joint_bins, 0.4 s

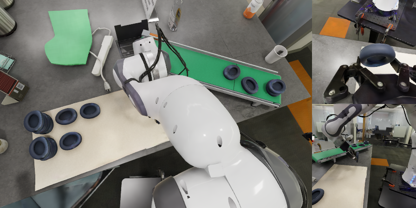R joints 20 33 -4 -96 -5 85 -12, 460 97 118, -64 -31 -71, -46 89 2, 77. Camera 291 202 818, 32 -9 -94, -1 -100 9

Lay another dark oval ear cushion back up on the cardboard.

132 157 130 155 142 95 145 108
